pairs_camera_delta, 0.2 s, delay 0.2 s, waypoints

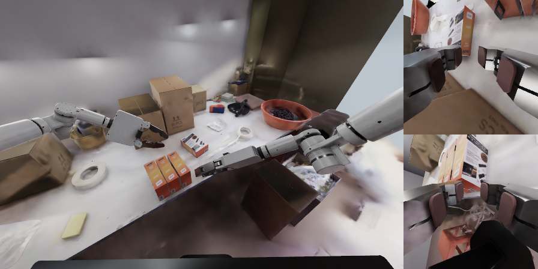R -7 183 644, -81 39 43, 55 28 78, 45. L -225 40 822, 75 31 58, -41 91 4, 45. Base. Camera 639, -2 -79 -62

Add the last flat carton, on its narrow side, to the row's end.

R: position x=+12 y=-8 z=+16 rotation rx=+4.0 ry=+2.5 rz=-3.9 grip=-1 | L: position x=+6 y=-4 z=+12 rotation rx=+0.3 ry=-0.4 rz=-0.6 grip=-1 | base forward=+0 left=+0 turn_left=+0.0
